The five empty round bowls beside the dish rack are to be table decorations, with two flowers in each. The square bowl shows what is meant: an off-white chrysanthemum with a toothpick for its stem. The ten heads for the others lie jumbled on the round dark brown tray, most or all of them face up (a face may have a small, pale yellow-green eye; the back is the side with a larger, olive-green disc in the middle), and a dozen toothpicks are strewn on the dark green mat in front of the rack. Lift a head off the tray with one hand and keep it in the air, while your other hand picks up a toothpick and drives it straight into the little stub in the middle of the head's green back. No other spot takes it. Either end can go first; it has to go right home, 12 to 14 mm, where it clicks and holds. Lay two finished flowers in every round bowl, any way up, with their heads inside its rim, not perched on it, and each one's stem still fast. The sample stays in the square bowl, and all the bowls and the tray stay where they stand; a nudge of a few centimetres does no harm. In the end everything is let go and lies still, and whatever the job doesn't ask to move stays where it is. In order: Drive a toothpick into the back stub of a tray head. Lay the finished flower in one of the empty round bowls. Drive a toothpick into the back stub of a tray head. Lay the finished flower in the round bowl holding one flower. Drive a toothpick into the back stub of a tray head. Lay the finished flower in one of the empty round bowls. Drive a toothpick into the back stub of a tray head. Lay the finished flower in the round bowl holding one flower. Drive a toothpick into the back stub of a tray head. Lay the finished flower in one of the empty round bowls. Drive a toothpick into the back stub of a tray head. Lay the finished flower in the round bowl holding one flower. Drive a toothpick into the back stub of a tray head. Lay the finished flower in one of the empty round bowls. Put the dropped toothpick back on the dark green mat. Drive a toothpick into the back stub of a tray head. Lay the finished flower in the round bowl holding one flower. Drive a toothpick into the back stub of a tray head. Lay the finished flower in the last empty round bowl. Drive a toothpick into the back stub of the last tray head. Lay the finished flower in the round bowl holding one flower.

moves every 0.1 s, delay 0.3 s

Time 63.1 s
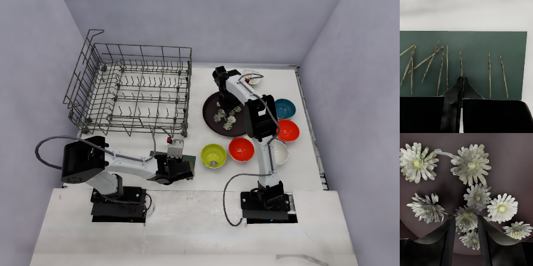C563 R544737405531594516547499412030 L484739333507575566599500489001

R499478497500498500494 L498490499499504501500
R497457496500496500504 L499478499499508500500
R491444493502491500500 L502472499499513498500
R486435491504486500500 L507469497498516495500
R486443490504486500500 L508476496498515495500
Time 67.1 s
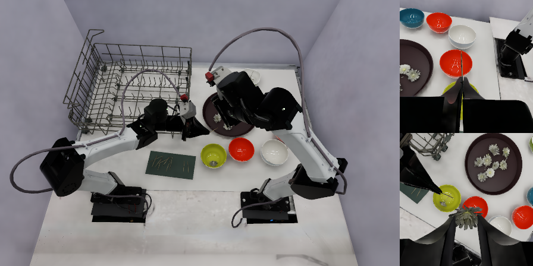C563 R530650347470571564578480559030 L518681348600508501502487401001

R490504506510475492500 L498465506528526486500
R479510514509474494500 L495472506527525487500
R474510518508476497500 L493476504526522489500
R472505517508478500500 L493479501523520491500
R475495513508483504500 L495480496519515493500
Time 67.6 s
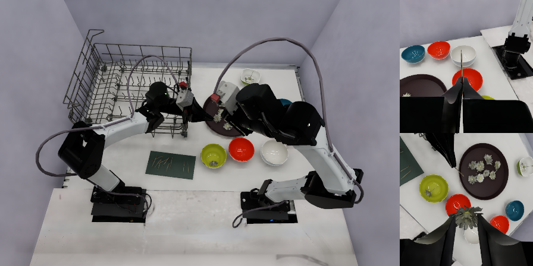C563 R535649342461569561555464575030 L520673356598496478479508403000

R477492511507485505500 L497480493514511494500
R480491510507488505500 L499483492510508496500
R482493510506489505500 L500485494508506496500
R482495509506490504500 L500487496506505497500
R483494509505491505500 L501487496505504498500
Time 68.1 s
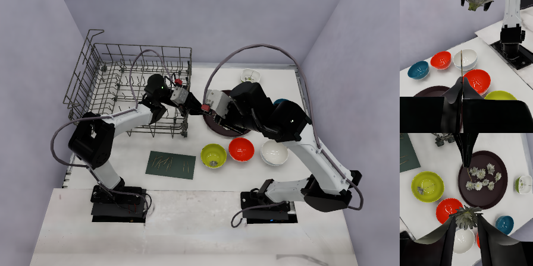C563 R531656346456571555536459584030 L519671359592494462465526410000

R483493509505491505500 L501489497503503498500
R484493510505492505500 L500492497
R484493509505493505500 L500497497
R485493507504494505500 L500500498
R487491506504496505500
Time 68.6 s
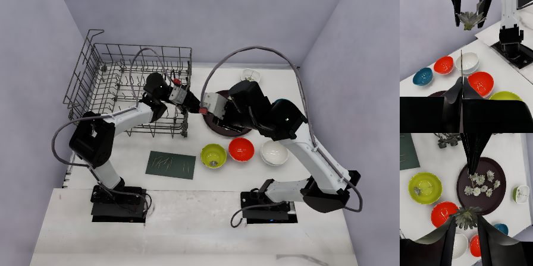C563 R529658348453572551528457586030 L519668358591494459463533413000

R488490506504497506500
R488490506504498506500
R488491506503498506500
R490491505503499505500
R493493504502499504500
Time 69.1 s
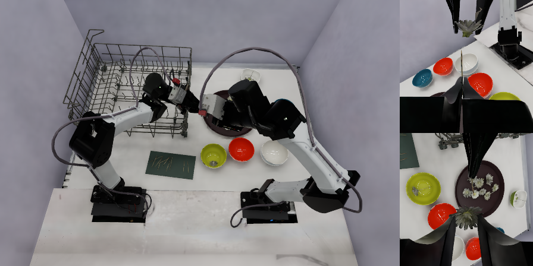C563 R528659349451571550523455586030 L518667358590493458462533414000

R496496502
R498498501
hold
hold
hold
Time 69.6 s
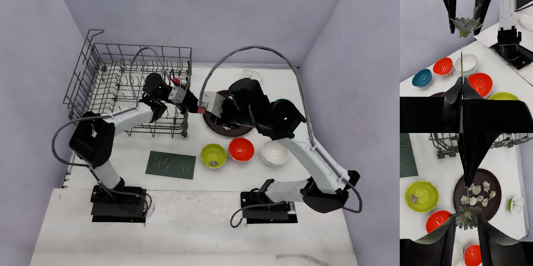C563 R525657350446567551524454586030 L518667358590493458462532414000

hold
R501500500496506504500
R501500501492512509500
R501500501488517513500
R500499501486520516500
R499498500485521518500
R498497500485521519500
R498496500485521520500
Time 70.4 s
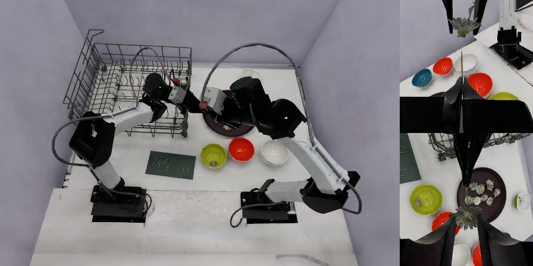C563 R526657351447567552534461585030 L518667358590493458462532413000

R497496500485521520500
R497496500484521520500
R497496499484521520500
R498497499484522520500
R497497500485522519500
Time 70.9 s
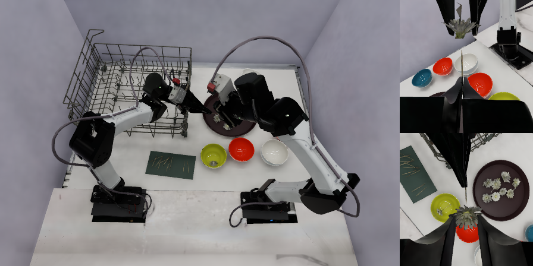C563 R526657352447565554560484578030 L518667358590493458462532413000

R497498500485522519500
R497499501485522519500
R498501501485522519500
R498500501485522520500
R498499501485522520500
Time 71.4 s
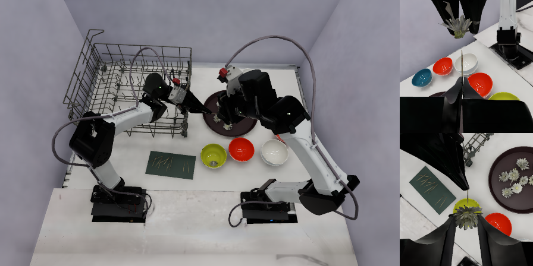C563 R526657352448564556578510561030 L518667358590493458462532413000

R498497500486522520500
R498496499490516516500
R499496498494510511500
R500496498497505507500
R500496498499503504500
